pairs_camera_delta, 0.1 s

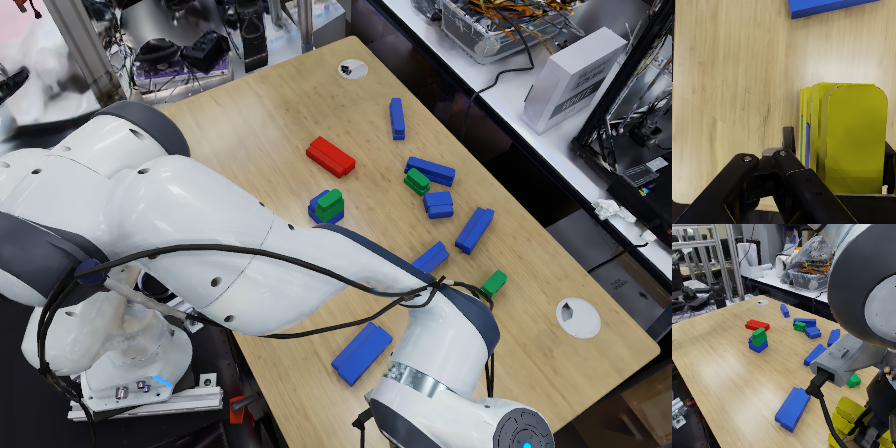R 129 326 758, -14 33 93, 83 -47 30, 53. Camera 978, 0 -53 -85

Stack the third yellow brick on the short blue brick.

position x=+3 y=-16 z=-28 rotation rx=-0.5 ry=+0.0 rz=-0.5 grip=-1
